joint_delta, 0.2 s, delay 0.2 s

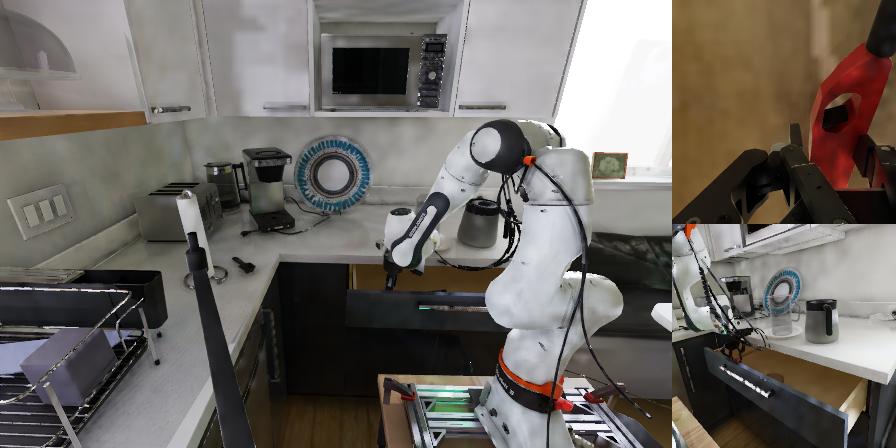R joints 7 16 19 -141 -25 162 -26, 440 241 -112, 11 1 -99, -95 29 -11, 40. Camera -516 425 559, 92 2 -38, 3 -100 0

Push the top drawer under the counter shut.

R527534470519455511533516
